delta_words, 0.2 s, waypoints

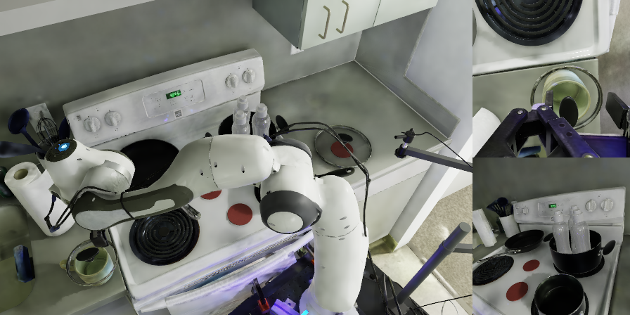R -368 947 521, 1 100 -3, 28 -3 -96, 64. Camera 1147, 0 76 65, 100 0 0

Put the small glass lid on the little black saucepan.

R left 25 up 5 tipaway 1 ccw 3 open 1
